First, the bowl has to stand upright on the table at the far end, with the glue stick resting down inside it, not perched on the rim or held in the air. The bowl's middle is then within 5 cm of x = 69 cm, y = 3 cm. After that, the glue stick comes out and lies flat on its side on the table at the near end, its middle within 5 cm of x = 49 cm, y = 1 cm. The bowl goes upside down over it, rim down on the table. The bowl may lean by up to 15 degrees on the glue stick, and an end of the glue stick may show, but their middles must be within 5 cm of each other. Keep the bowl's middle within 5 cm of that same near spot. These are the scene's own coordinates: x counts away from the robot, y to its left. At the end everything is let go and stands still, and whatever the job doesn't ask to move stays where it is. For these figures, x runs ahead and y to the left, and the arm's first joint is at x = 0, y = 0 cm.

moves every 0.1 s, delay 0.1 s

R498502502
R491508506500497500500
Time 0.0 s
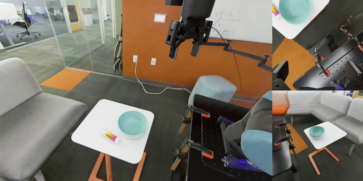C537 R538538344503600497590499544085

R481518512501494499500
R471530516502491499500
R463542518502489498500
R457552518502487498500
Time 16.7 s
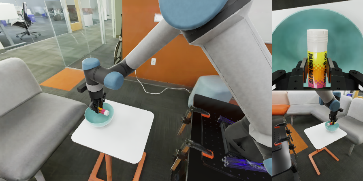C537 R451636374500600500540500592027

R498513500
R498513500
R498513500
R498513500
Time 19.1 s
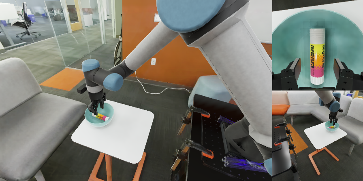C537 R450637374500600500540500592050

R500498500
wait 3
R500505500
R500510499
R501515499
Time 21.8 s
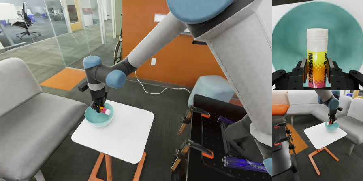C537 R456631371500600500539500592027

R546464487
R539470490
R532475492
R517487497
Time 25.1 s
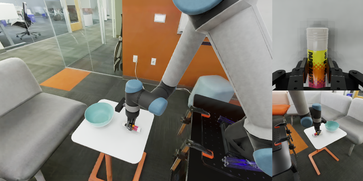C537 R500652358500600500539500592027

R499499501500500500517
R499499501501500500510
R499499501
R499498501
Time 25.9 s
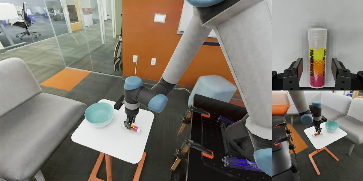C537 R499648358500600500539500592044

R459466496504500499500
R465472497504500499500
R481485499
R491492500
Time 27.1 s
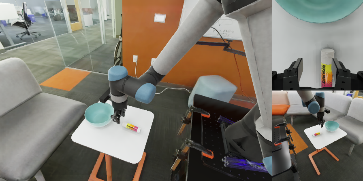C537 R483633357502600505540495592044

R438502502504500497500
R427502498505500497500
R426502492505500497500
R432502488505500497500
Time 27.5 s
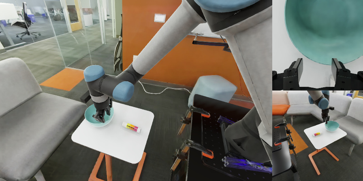C537 R460633358504599511539488591044

R446502487504500497500
R466503489503500498500
R486503494
R498504498
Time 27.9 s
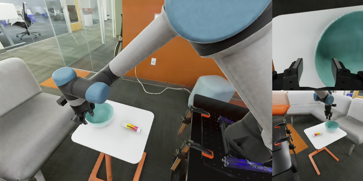C537 R442632354507599516539483590044

R501504500
R501504500
R501503500
hold
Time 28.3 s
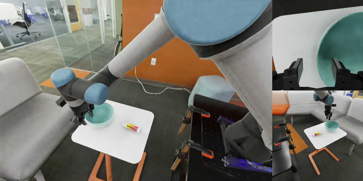C537 R441633353507598516539483590044

hold
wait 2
R500505501500500500492
R501510501500500500492
R501514501500500500489
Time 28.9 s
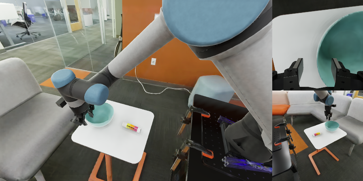C537 R442634353507598516539483590043

R501514501
R501514502500500500493
R501513503
R501513504500500500494
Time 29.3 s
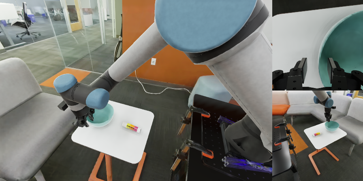C537 R442639353507598516539483591030

R501513503
R501512503
R500510503
R500503502500500500474
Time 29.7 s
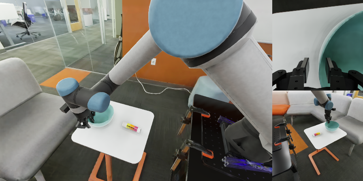C537 R442644354507598516539483591026

R499497501500500500474
R500495500500500501476
R499496501500500501492
R499494501
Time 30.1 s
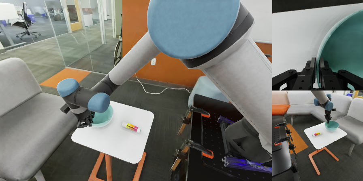C537 R442644354507598516539483591005

R499490501
R501479500496500502500
R503471499491500504496
R510465498485500507496
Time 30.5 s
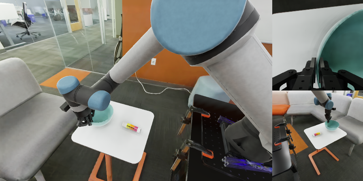C537 R443640354506599513539486591005

R516465497482500509496
R512476498487500506496
R505487500495500503496
R499496501
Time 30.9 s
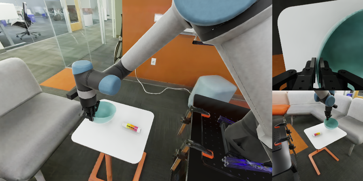C537 R447631353498600495539505592005

R500497500
R499497500
R499497499
R500498499
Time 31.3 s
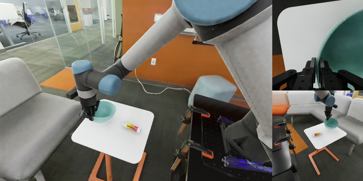C537 R447631354498600495539505592005

hold
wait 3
R509493499492500503496
R518487498484500507496
R531478497478500510496
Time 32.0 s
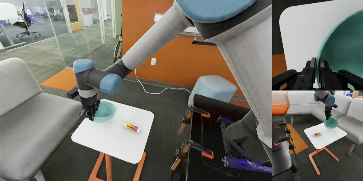C537 R448629353496599490539511592005

R537475498479501510496
R542472499479501509496
R543472499479500509496
R544471499479500509496
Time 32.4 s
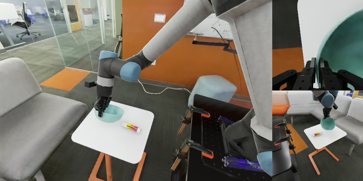C537 R460621352486593467537536586005

R545470499479500509496
R543472499479500509496
R541473499479500510496
R536476499480500510496
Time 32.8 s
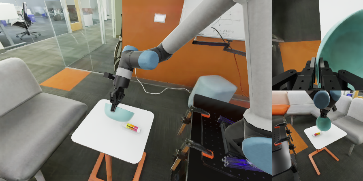C537 R476610351476579443531562572005

R533478500480501509496
R526482500479500509496
R522485500479500509496
R517491501479500510496
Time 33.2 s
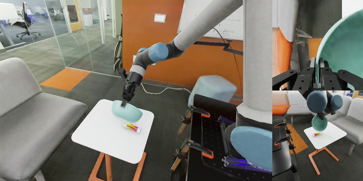C537 R489601351467555423522584550005

R516496503479501509496
R512504505479501509496
R510509505479500509496
R507513506480500509496
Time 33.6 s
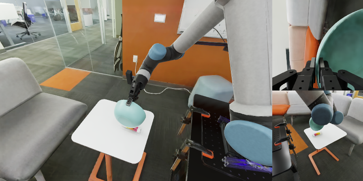C537 R495600351462528412511596526005

R507514507480500509496
R504510506486501506496
R503511505487501505496
R502512505487500505496
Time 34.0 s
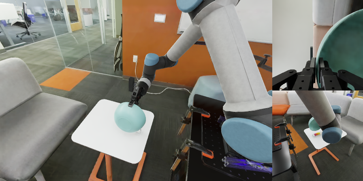C537 R497603353461505408502600504005

R502514506486500506496
R503514506487500506496
R503514506487501506496
R504516507486500506496
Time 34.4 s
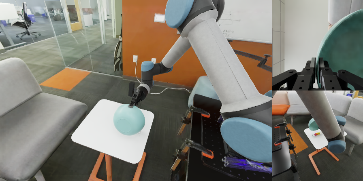C537 R497607355461487409495599488005

R503516506487500505496
R503517506488500505496
R503517505489500505496
R503513503491500504496
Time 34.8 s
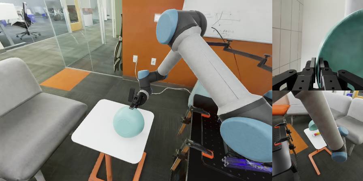C537 R498612357462472412489596474005

R503513502492500503496
R502514502492500503496
R502518503492500503496
R501512501494500502496
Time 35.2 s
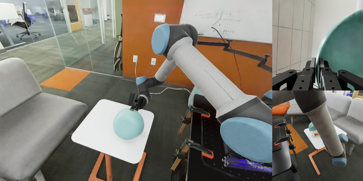C537 R499617359464460416484591463005

R502508501504500498496
R502505502512499495496
R502505504517500492496
R502505504518500492494
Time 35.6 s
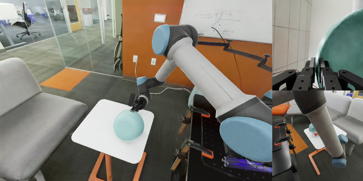C537 R499620359463466413487594469007

R502506504518501491493
R502506505519500491491
R502506506518500492514
R503505506518500492512
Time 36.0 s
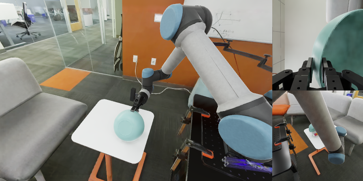C537 R500621360461488409496599489013

R503506507516501493521
R503506507516501493519
R503507506514500494521
R503508505513500494511
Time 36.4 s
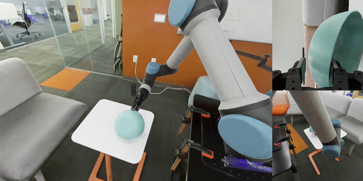C537 R500623362461512409505599511035

R503510505511500495520
R503511504510500495510
R503512504509500496517
R502514504508500496508
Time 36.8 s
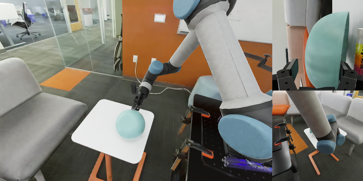C537 R501627365462530412512595528057

R502515503507500497514
R502516502506500497508
R502517501505500497513
R502517501504499497507
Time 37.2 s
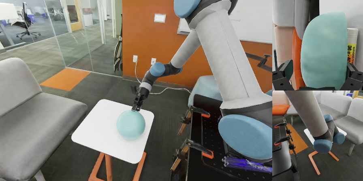C537 R502631366463538415515592535072

R502513500502499498506
R502513499502499499507
R501515498502500499507
R501513498502500499506
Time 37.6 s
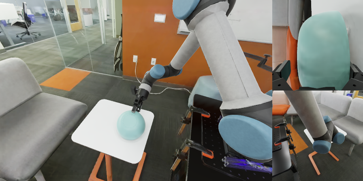C537 R502636367464544417517590540082

R501512499
R502513501
R505512506
R507508511
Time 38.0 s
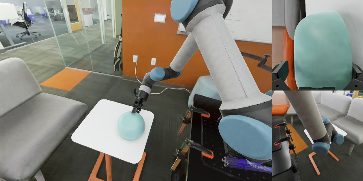C537 R502640367465545418517589542085

R508504513
R507503514
R508502514
R508502515
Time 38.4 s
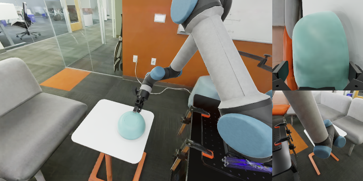C537 R504641372465545418517589542085

R506502509
R507492515
R510483521
R514465530
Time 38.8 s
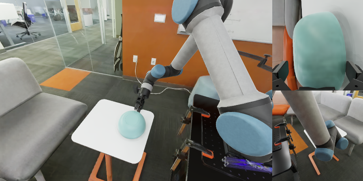C537 R506639377465545418517589541085

R515454531
R510466521
R505486510
R501501502
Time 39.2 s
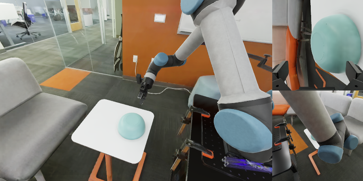C537 R510626385465545418517589541085

hold
hold
hold
hold
hold
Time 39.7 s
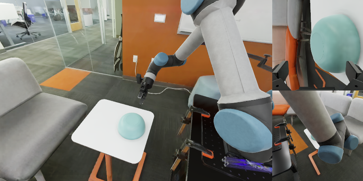C537 R510626386465545418517589541085

hold
hold
hold
hold
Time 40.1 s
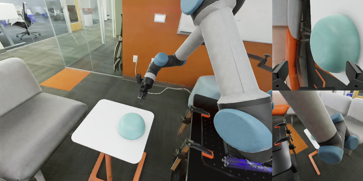C537 R510626386465545418517589541085

hold
hold
hold
hold
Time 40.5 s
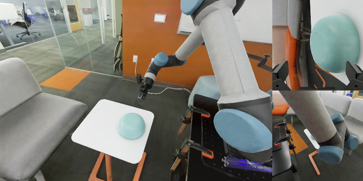C537 R510627386465545418517589541085

hold
hold
hold
hold
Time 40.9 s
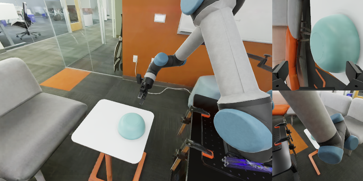C537 R510627386465545418517589541085

done
